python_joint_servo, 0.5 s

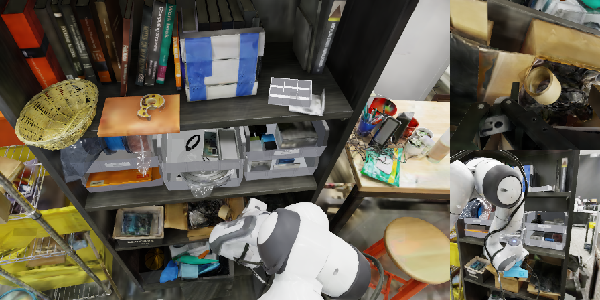R joints -49 35 40 -149 -6 196 -43, 509 16 -57, 39 27 -88, -51 86 4, 76. Camera -16 3 1053, 63 8 -77, 13 -99 1
arm.servo_j([-0.857, 0.610, 0.698, -2.593, -0.105, 3.423, -0.747])
arm.gripper.move(0.076)

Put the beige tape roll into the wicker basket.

arm.servo_j([-1.070, 0.941, 0.791, -2.478, -0.321, 3.457, -0.871])
